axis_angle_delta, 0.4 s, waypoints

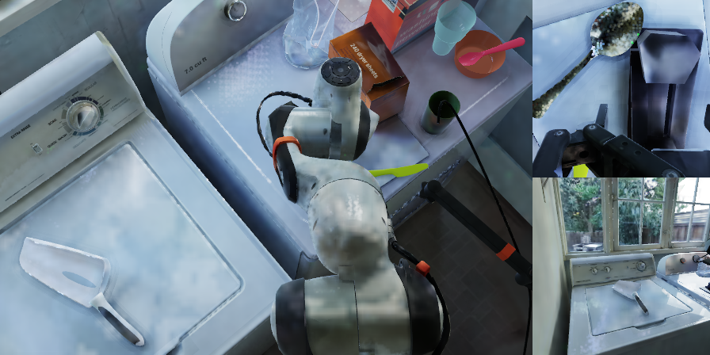R 508 -465 33, -3 0 -100, 91 -42 -3, 84. Camera 216 -5 1295, 25 -24 -94, -68 -73 0

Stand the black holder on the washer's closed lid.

position: 0.9 -0.2 -1.6; rotation: 0.11 -0.96 -0.26 1.8; gripper: 8.4
